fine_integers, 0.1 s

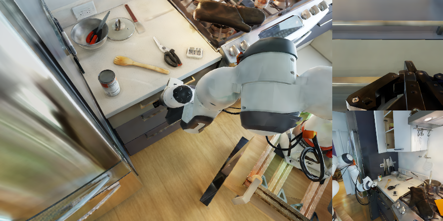R 599 149 -85, 45 -15 -88, 34 94 2, 0. Camera 247 537 880, 28 -34 -90, -77 -63 0
59936,14945,-8517,4626,26163,-943,4

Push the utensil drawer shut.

60757,14742,-8394,4479,26185,-1048,1
